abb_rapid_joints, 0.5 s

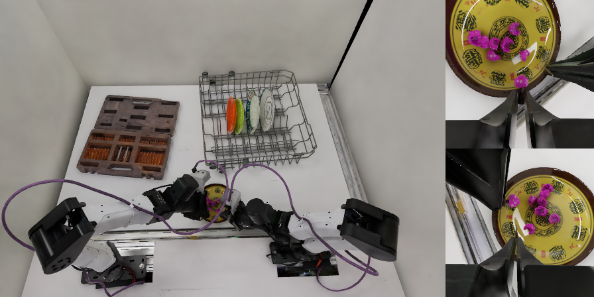R joints 61 64 4 33 1 0, 139 -58 48, 45 78 -44, 87 -50 0, 2. L joints -57 84 37 -4 7 -35, 148 2 57, 24 -60 -76, -48 -76 45, 10. Camera -166 -9 984, 52 -7 -85, -10 -99 2
T_ROB_R: MoveAbsJ [61.4,64.1,4.5,33.3,1.0,0.5], vmax, fine, tool0;
T_ROB_R: g_MoveTo 2.3;
T_ROB_L: MoveAbsJ [-57.1,83.8,37.4,-3.9,7.5,-35.1], vmax, fine, tool0;
T_ROB_L: g_MoveTo 10.5;

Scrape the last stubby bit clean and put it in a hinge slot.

T_ROB_R: MoveAbsJ [60.4,65.0,5.5,34.8,-0.1,0.3], vmax, fine, tool0;
T_ROB_R: g_MoveTo 0.0;
T_ROB_L: MoveAbsJ [-58.4,85.4,38.4,-0.1,6.4,-35.6], vmax, fine, tool0;
T_ROB_L: g_MoveTo 0.0;
